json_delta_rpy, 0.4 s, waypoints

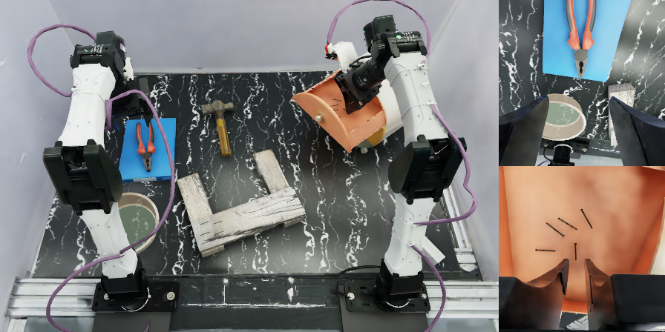R 442 -229 208, 28 30 -91, 72 -69 -1, 21. L 399 336 187, 27 7 -96, 24 -97 -1, 72. Camera -172 33 944, 50 0 -86, 1 -100 0

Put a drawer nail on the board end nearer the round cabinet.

{"right": {"position": {"x": 1.5, "y": 3.9, "z": -18.4}, "rotation": {"roll": 0.2, "pitch": 0.6, "yaw": -0.2}, "grip": 0.24}, "left": {"position": {"x": -0.1, "y": 0.0, "z": 0.1}}}
